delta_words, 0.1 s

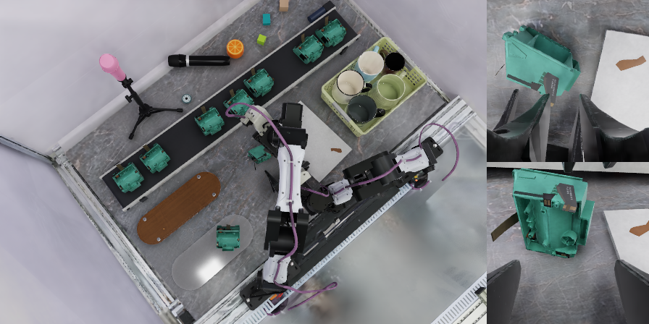R 109 1362 257, -63 1 78, 78 -3 63, 82. L 82 1291 308, -38 89 25, 60 2 80, 23. Camera 1402, 0 98 19, 100 0 0

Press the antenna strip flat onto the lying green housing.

R right 0 open 1 L left 1 down 17 away 3 tipaway 0 open 1
